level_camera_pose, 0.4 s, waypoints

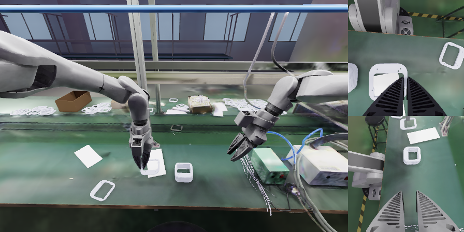R 260 466 454, -41 91 -1, -1 0 100, 33. L -152 546 462, -7 100 -6, -100 -7 -4, 7. Base. Camera 627, 0 50 86, 100 0 0
R565617363459591499499500600033 L462637365493600494400493496007 B500500500

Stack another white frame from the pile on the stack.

L489638368490599492401490498000
